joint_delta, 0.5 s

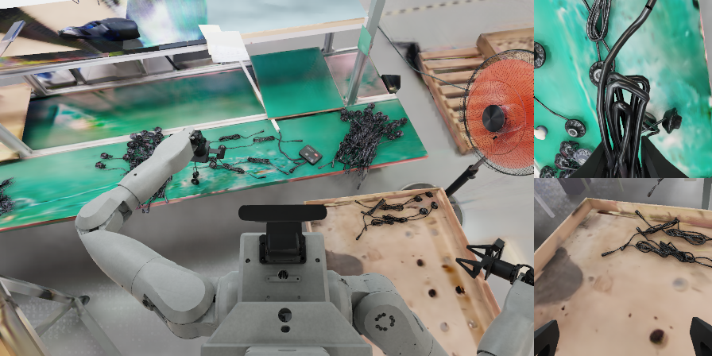R joints 47 -39 -57 85 -28 -14 91, 216 -686 155, 59 65 -49, 59 -76 -29, 89. L joints 69 57 -81 -89 -8 24 70, 654 321 157, 18 -1 -98, -97 14 -18, 23. Camera -94 17 1286, 50 2 -87, 0 -100 -3

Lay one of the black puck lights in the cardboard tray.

L475487514506494509498477
